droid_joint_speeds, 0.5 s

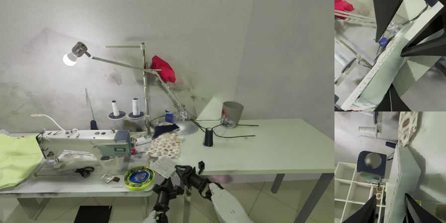R joints -27 -9 25 58 -91 -29 17, 773 4 92, 67 74 -1, 12 -12 -99, 34. L joints 18 7 -28 -61 -36 -10 -26, 755 54 56, 96 -21 17, -1 -66 -75, 0. Torso joints -325. Base. Head 0 27. Camera 148 59 742, 89 0 -45, -1 -100 0

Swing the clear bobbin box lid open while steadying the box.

[0.00, 0.00, -0.02, 0.09, -0.03, -0.01, -0.11, 0.60, 0.00, 0.00, 0.00, -0.01, 0.00, 0.00, 0.01, 1.00, 0.000, 0.000, 0.000, 0.000, 0.00, 0.00]
